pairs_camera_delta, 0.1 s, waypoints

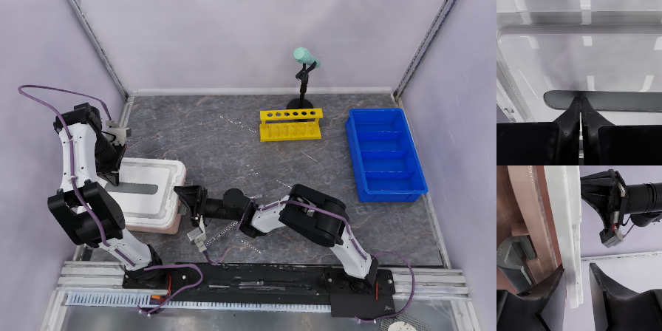R -208 83 887, -100 -10 1, 4 -52 -85, 24. L -397 46 905, 4 48 88, 99 8 -9, 0. Camera 967, -4 -50 -87

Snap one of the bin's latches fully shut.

R: position x=+32 y=+2 z=+1 rotation rx=+0.8 ry=-0.4 rz=+0.4 grip=+1 | L: position x=-1 y=+4 z=+2 rotation rx=-1.3 ry=+0.0 rz=+0.5 grip=+1
